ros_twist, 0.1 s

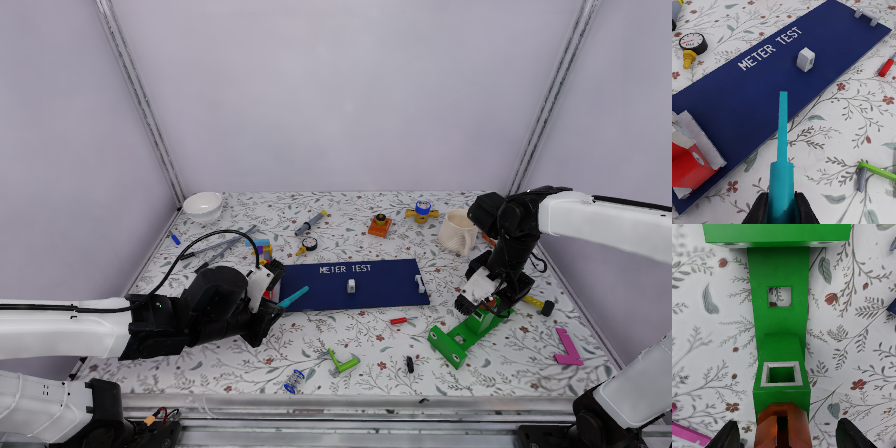R 244 -296 103, 1 1 -100, 82 57 2, 56. L 208 141 115, 60 -51 -61, -65 -76 0, 13. Camera -173 6 660, 77 2 -64, 1 -100 -2

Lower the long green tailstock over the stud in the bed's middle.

right_twist: {linear: {x: 0.015, y: 0.007, z: -0.059}, angular: {x: 0.00, y: -0.10, z: -0.04}}
right_gripper: {position: 0.056}
left_twist: {linear: {x: 0.005, y: 0.003, z: 0.003}, angular: {x: 0.00, y: 0.00, z: 0.00}}
left_gripper: {position: 0.000}
